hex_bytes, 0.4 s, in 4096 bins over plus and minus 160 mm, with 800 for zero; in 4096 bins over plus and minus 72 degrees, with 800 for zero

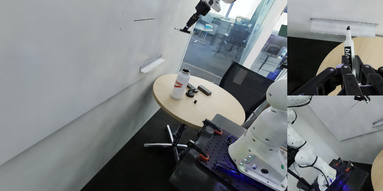R 289 180 1033, -36 92 17, 43 0 90, 16. Camera 685, 11 56 82, 98 -19 0

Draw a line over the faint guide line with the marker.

6118369C98537D47A3FF9
